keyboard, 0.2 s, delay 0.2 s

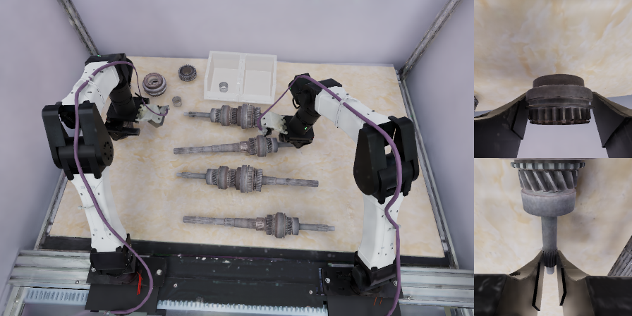R 191 800 470, -25 97 -1, -7 -1 100, 17. L -363 774 515, -7 99 -8, -8 -8 -99, 84. Camera 840, 0 89 46, 100 0 0

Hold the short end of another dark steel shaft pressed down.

R> d1 f5 s1 j3 x17 L> d17 r3 s9 q1 l8 x19
